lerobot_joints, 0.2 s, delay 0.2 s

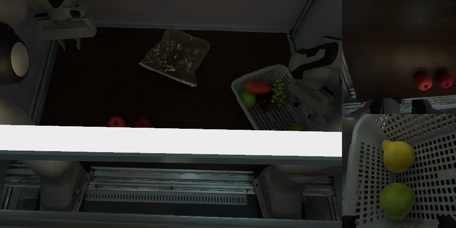R joints 5 -7 -23 -159 -8 122 -73, 251 -493 130, -51 8 -86, 83 31 -46, 78. L joints -28 -5 28 -130 -5 99 45, 401 376 273, -46 -12 -88, 4 -99 12, 27. Camera -298 19 1150, 45 -1 -89, 3 -100 2
{"right_j1.pos": 4.8, "right_j2.pos": -6.7, "right_j3.pos": -22.9, "right_j4.pos": -158.8, "right_j5.pos": -7.9, "right_j6.pos": 121.8, "right_j7.pos": -73.2, "right_grip.pos": 100, "left_j1.pos": -28.2, "left_j2.pos": -4.9, "left_j3.pos": 27.5, "left_j4.pos": -130.2, "left_j5.pos": -5.4, "left_j6.pos": 98.7, "left_j7.pos": 45.4, "left_grip.pos": 35}

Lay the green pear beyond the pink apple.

{"right_j1.pos": 4.7, "right_j2.pos": -5.6, "right_j3.pos": -23.2, "right_j4.pos": -158.2, "right_j5.pos": -9.4, "right_j6.pos": 122.0, "right_j7.pos": -73.1, "right_grip.pos": 100, "left_j1.pos": -28.2, "left_j2.pos": -4.9, "left_j3.pos": 27.5, "left_j4.pos": -130.2, "left_j5.pos": -5.4, "left_j6.pos": 98.7, "left_j7.pos": 45.4, "left_grip.pos": 35}
